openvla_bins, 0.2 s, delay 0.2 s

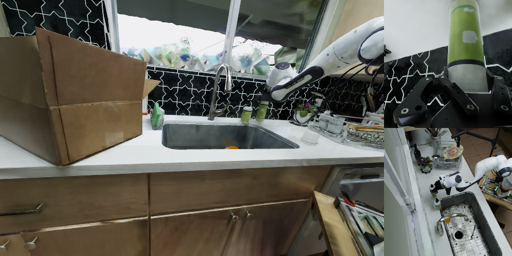R 559 -192 1027, 17 44 88, -94 -18 28, 61. Camera 510, 10 -94 -33

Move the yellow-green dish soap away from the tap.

128 132 129 128 128 129 116
